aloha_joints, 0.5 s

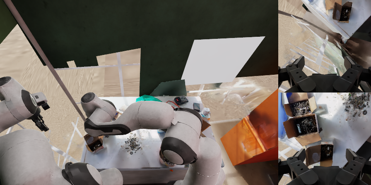R joints 33 19 25 -105 -10 122 73, 350 281 220, -1 -1 -100, -83 -56 1, 85. L joints 21 -25 21 -128 9 104 43, 300 549 388, 0 0 -100, -77 -64 0, 85. Camera -90 60 1120, 63 -3 -77, -3 -100 2
[0.375, -0.436, 0.365, -2.236, 0.154, 1.817, 0.758, 1.00, 0.579, 0.339, 0.438, -1.838, -0.167, 2.132, 1.275, 1.00]

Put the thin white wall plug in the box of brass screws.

[0.375, -0.436, 0.365, -2.236, 0.154, 1.817, 0.758, 1.00, 0.581, 0.347, 0.438, -1.829, -0.169, 2.131, 1.278, 1.00]
